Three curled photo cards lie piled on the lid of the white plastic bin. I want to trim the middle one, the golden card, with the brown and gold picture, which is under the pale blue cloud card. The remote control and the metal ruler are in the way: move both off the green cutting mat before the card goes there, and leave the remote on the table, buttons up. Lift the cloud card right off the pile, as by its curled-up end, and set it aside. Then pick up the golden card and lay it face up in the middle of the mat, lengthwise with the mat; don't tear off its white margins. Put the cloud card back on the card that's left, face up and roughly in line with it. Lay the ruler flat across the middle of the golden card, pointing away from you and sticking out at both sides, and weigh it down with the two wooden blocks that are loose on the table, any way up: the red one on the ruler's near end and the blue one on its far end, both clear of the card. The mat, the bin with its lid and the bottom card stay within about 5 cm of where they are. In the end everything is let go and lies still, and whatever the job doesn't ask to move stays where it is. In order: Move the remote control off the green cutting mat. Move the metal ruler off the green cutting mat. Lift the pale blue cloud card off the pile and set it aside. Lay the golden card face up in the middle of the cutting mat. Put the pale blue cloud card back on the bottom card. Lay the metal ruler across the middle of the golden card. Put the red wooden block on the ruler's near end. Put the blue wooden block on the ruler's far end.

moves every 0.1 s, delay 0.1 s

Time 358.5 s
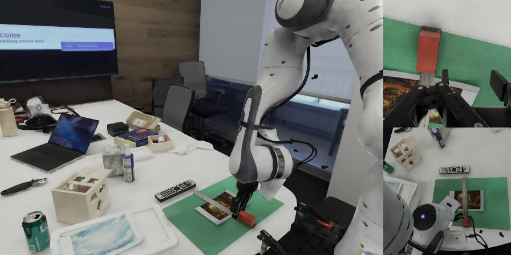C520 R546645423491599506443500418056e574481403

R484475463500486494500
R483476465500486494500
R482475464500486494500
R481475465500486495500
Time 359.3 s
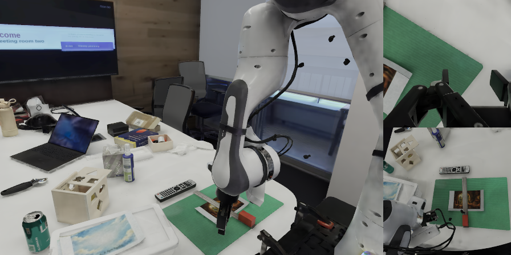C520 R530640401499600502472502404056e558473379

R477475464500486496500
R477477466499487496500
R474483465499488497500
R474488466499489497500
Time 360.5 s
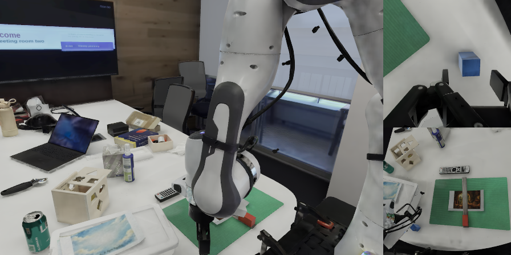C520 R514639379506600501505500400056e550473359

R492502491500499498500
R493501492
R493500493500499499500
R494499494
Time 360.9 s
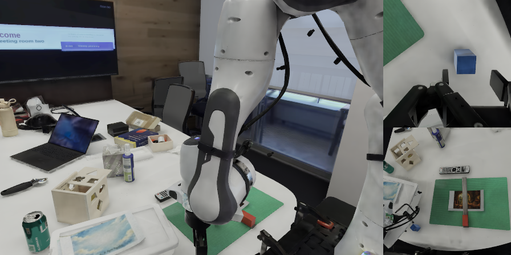C520 R512642377507600501508500400056e547475358

R496498495
R497496497
R498495498
R498494499
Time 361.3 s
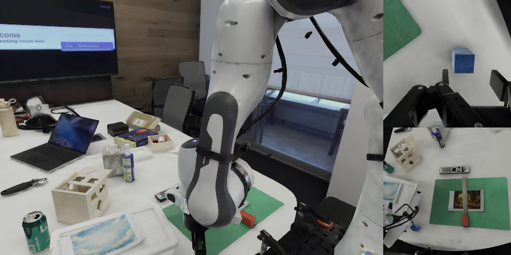C520 R511643376507600500509500400056e546476358

R498493498
R498493498
R499493499
R500493499
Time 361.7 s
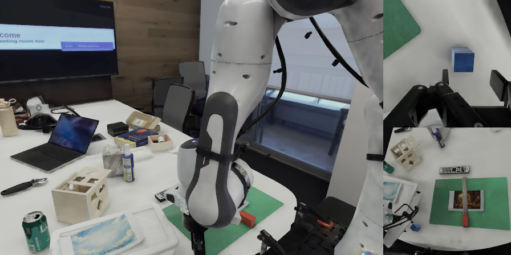C520 R511643376507600500509500400056e546476358

R500493500
R501494501
R501496501
R502498500
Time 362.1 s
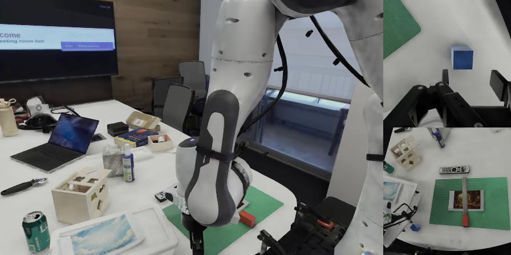C520 R510641376507600501508500400056e547475357

R503499500
R504500499
R503500499
hold
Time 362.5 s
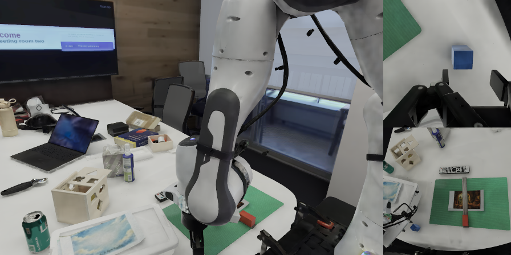C520 R511641376508600500508500400056e547474357

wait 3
R502510501
R504521502
R506528503
R506535505
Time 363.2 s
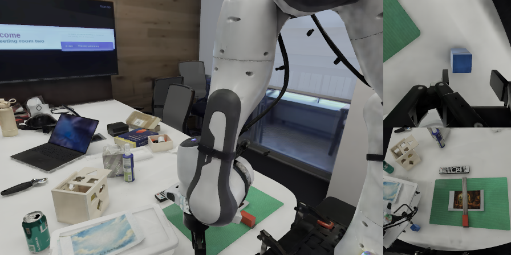C520 R512642375508600500508500400056e547475358

R503536505
R499534505
R494531504
R491527503
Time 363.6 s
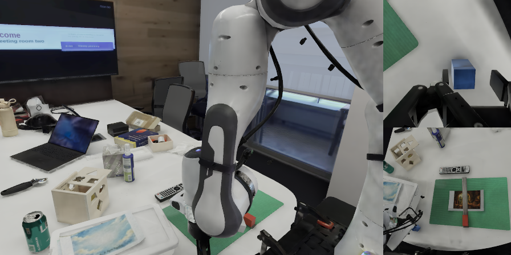C520 R515648376509600501507500400056e543480360

R491524503
R492521503
R492519504
R493517504
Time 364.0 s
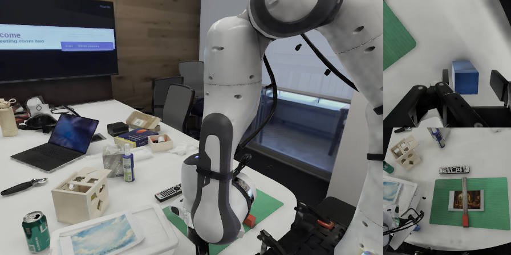C520 R515653376509600501507500400056e540484361

R493515503
R493513503
R493512503500499501460
R494511503500499501460
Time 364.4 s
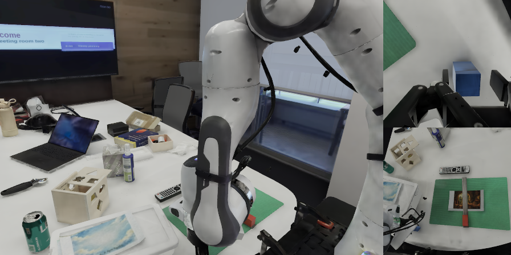C520 R514653376509600501507500400054e539485361

R494511503500499501460
R495511502500499501460
R497508502500499501465
R498507501500499501470
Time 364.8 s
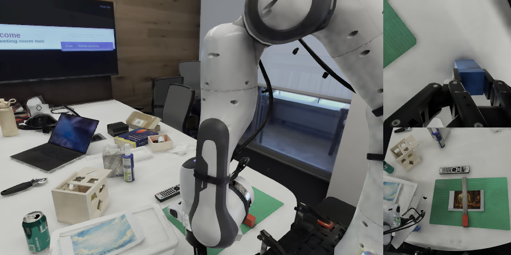C520 R513655376509600501507501400030e539486362

R498507501500499501470
R498507501500499501470
R498507501
R499507501
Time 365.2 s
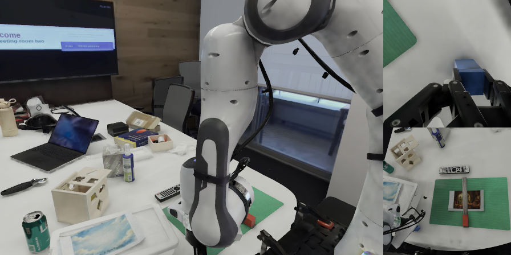C520 R513655376508600501507500400030e539486362

R499507501
R499507501
R499488502
R499469502
R499453512500502500490
R502439520500505500490
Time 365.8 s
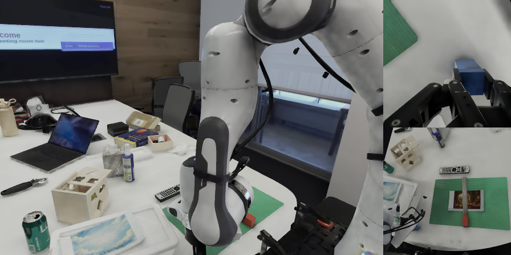C520 R512653377507600501507501400030e540484362

R507446530499508499490
R511458536499510498490
R513473535498510498490
R513484537498511498490
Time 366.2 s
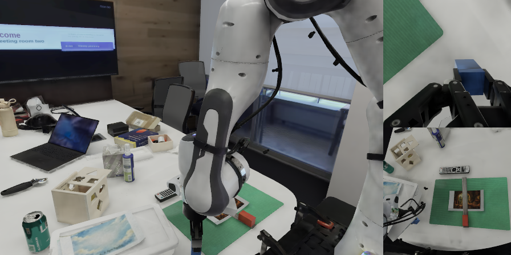C520 R511640389506600502498502400030e547476363

R511491539498512498490
R508493540498512498490
R504494542498512499490
R502496543498512499490
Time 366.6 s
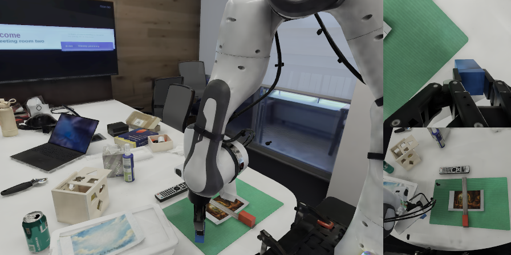C520 R514639401507600502488502401030e550475368

R501498543497512499490
R501500543497512499490
R500501544497513499490
R500501543498513499490
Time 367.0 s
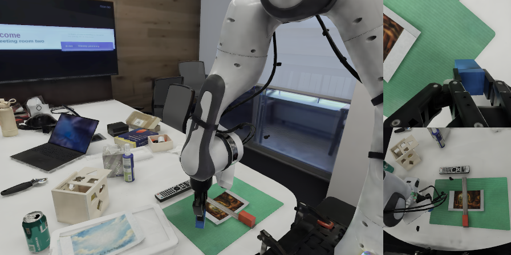C520 R515638417506600500475502403030e551476375

R499501543498513499490
R498501542497514499490
R497501541497514499490
R497501542497515499490
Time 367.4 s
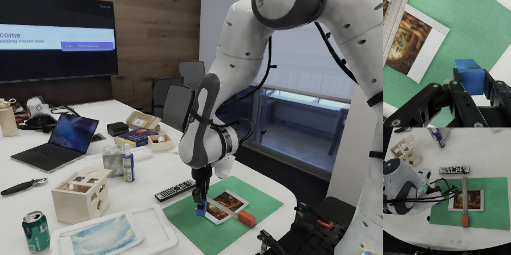C520 R516638431507600500465502407030e551479381

R497501543498515499490
R496501542498515500490
R495501542497515500490
R495501542497516500490
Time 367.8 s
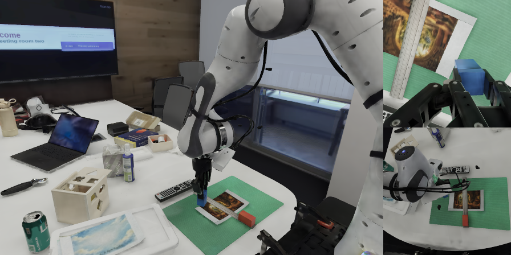C520 R517639444507600499455502411030e551483385

R495500542497516500490
R494500543497515500490
R493501543498515500490
R493501543498515500490
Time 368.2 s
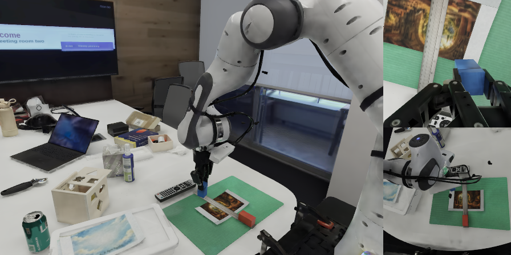C520 R518639458507600498443502418030e552487391

R492507542498514500490
R492512539497513501490
R491514534497511501490
R491518526497509501490
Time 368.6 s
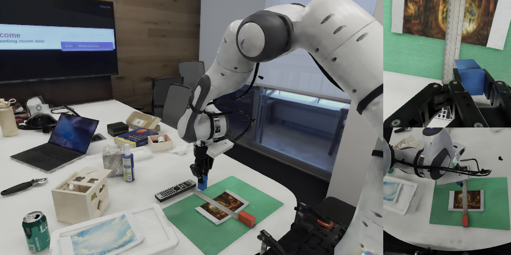C520 R518641473506600497434502425030e552495397

R490519518497506500490
R489519511497505501490
R488516506498504501490
R487510503498504501490
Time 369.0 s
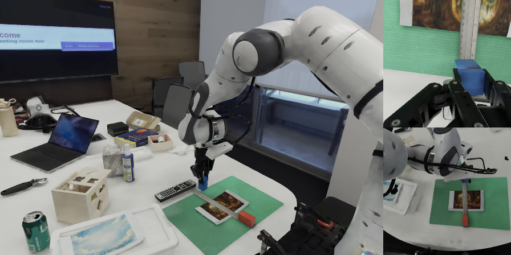C520 R519647478507600497432503427030e551502401

R487507500498504501490
R488505498497503502490
R489505497497503502490
R490505496497503502490
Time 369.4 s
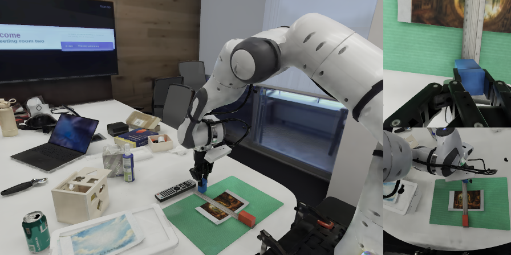C520 R518651480507600497431503428030e550506403

R490505496497503502490
R489504496498503502490
R489502496498503502490
R489499496498503502490
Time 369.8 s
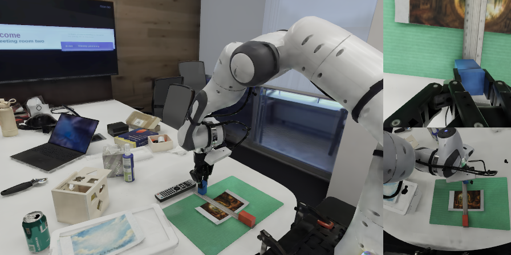C520 R519653480507600496431503428030e550507403

R489498497498503502490
R489497496498503502490
R490497496498503502490
R492498496498502501490
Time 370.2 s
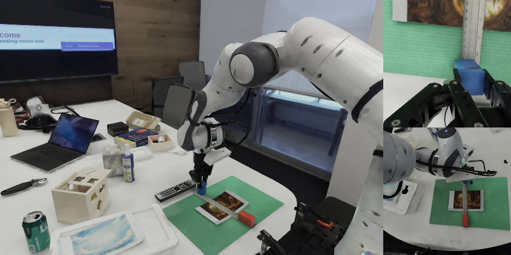C520 R517653479506600496430502429030e550508403

R495498497
R498499498
hold
hold
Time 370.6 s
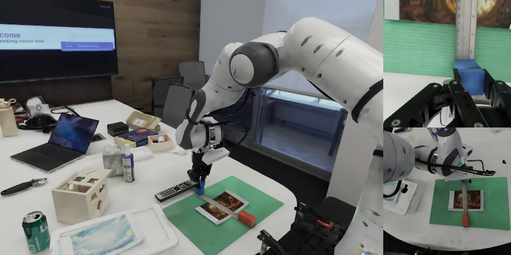C520 R516652479505600495429500429030e550508403

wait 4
R500501500
R500503500
R500503500
R500502500
R499501500500500500528
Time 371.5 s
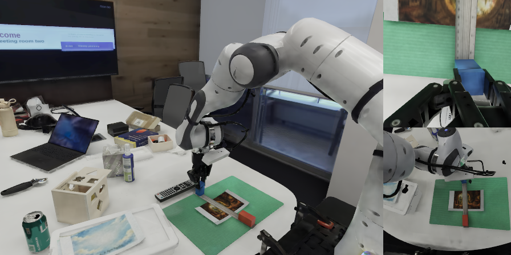C520 R516653479506600494429500429030e550508403

R499501500500500500528
R500501500500500500528
R500501500500500500521
R500501500500500500512
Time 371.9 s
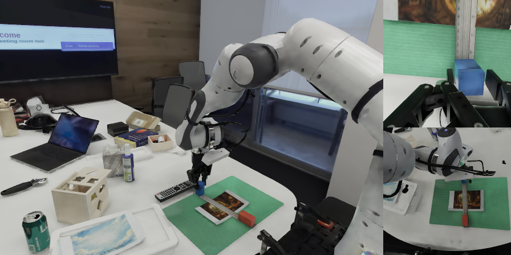C520 R516653479506600494429500429050e550509403

hold
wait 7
R501480499
R502460498
R506442493
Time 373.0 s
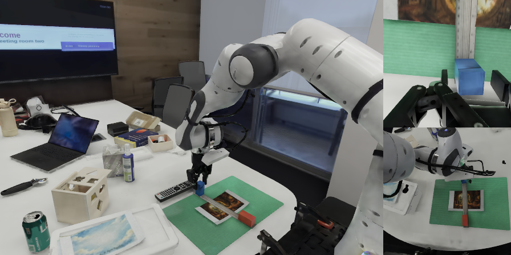C520 R515652479506600495429500429058e550506403

R510430486
R515434480
R519444476
R519463478
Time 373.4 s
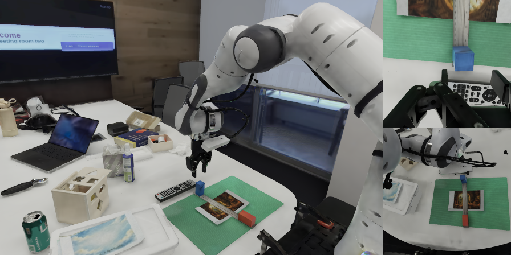C520 R514637480504600495429500430058e552498400

R517479481
R515490485
R513495488500498497500
R511495491500498497500
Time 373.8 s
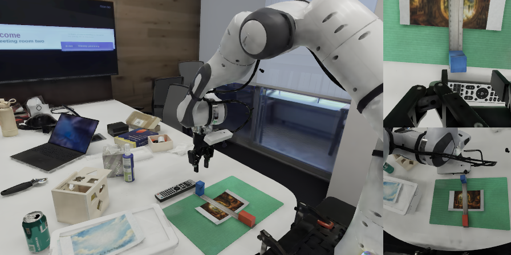C520 R517631476504600494428499430058e554491397

R510494493
R508493495
R505494496
R502495498
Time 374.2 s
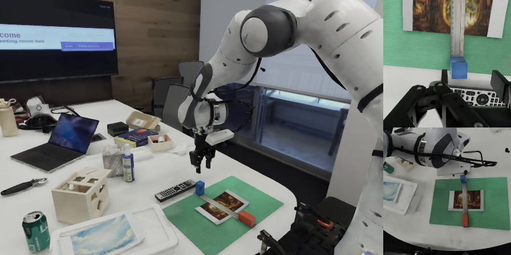C520 R519630475506600494429500429058e554490396

hold
hold
R499503502
R499503502
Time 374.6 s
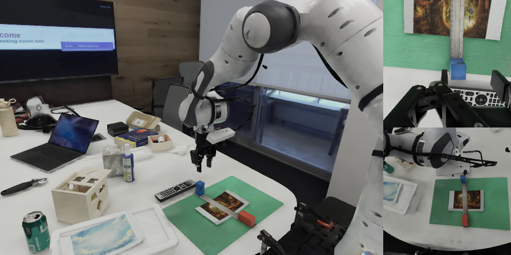C520 R519629474506600494429500429058e555488396

R499503503
R499503503
R499503503
R499503503
R499503502
R499503502
R499503502
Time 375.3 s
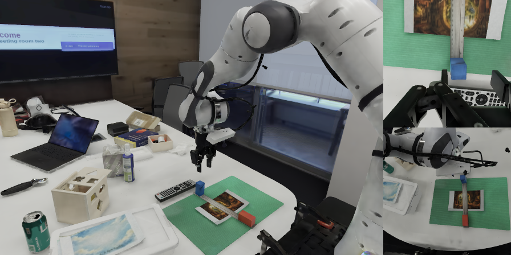C520 R519629474506600494429500429058e555488396

R499502501
R499501501
R498500501
R498499501
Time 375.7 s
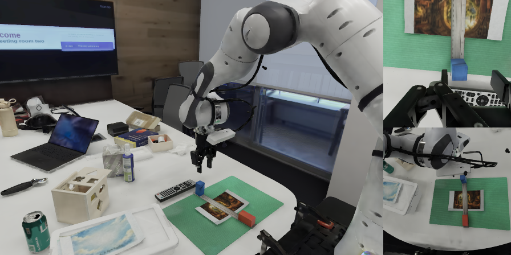C520 R519630474506600494429501429058e555489396

R498499501
R498500501
hold
hold
hold
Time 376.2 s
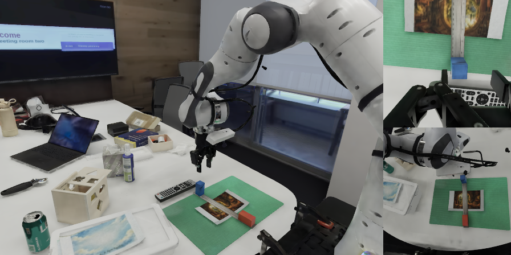C520 R519629475506600495429501429058e555489396

hold
hold
hold
hold
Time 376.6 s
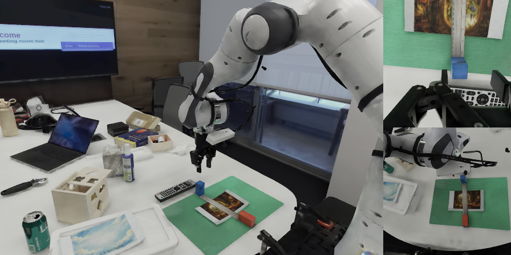C520 R519630475506600495429501429058e555489396

hold
hold
hold
hold
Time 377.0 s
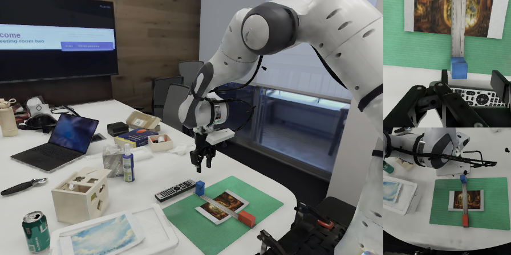C520 R519630475506600495429501429058e555489396

hold
hold
hold
hold
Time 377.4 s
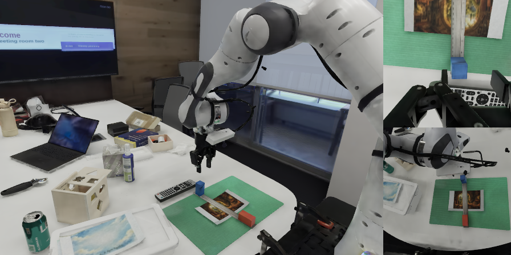C520 R519630475506600495429501429058e555489396

done
